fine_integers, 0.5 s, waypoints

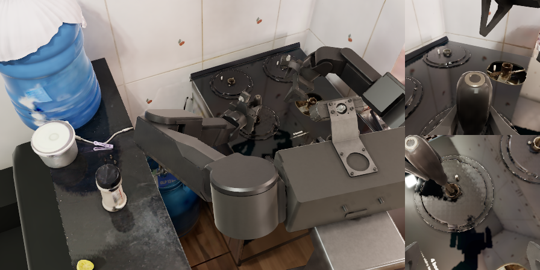R 545 -138 142, 19 52 -83, 94 -34 1, 99. L 525 -25 108, 58 -80 -15, -81 -58 -1, 25. Camera -345 353 1148, 60 -13 -79, -22 -97 -1
54462,-13832,14208,-22318,-15757,-6782,9909,52450,-2514,10846,17919,-9323,15507,2525

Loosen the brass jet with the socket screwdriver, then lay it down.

54462,-13831,14212,-22311,-15751,-6789,9907,52833,-3048,10796,18279,-9514,15202,0
